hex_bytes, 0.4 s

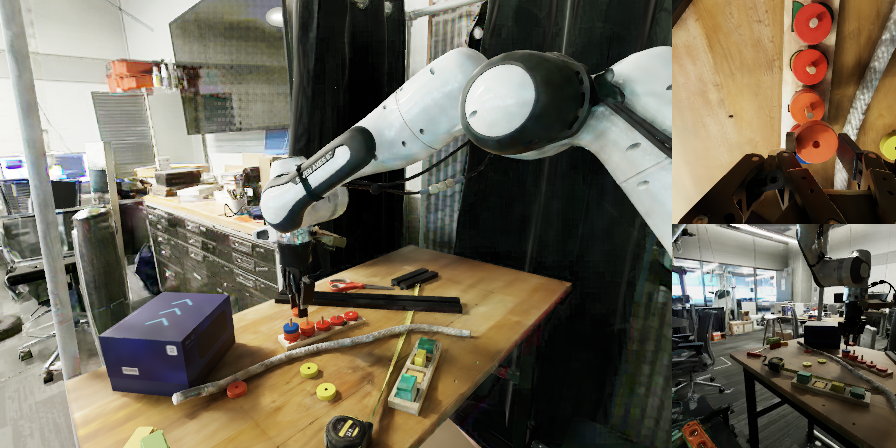R -103 389 748, 1 100 0, 50 0 -87, 36. Camera 471, -1 25 97, 100 5 0

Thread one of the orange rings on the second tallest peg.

86980481D800800800FF0
